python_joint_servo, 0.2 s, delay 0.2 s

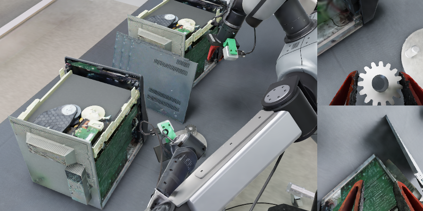R joints 50 141 -28 -12 -86 -17, 303 -140 256, 27 15 -95, 71 63 30, 32. L joints 0 119 -36 78 59 -61, 333 188 78, 54 -40 -74, -59 -81 1, 42. Camera -18 904 1015, 34 -65 -68, -89 -46 0
right.servo_j([0.866, 2.459, -0.486, -0.211, -1.501, -0.304])
right.gripper.move(0.032)
left.servo_j([-0.007, 2.069, -0.633, 1.366, 1.037, -1.061])
left.gripper.move(0.042)

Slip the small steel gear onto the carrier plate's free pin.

right.servo_j([0.883, 2.438, -0.518, -0.230, -1.447, -0.555])
left.servo_j([0.009, 2.123, -0.619, 1.384, 1.075, -1.041])
left.gripper.move(0.000)
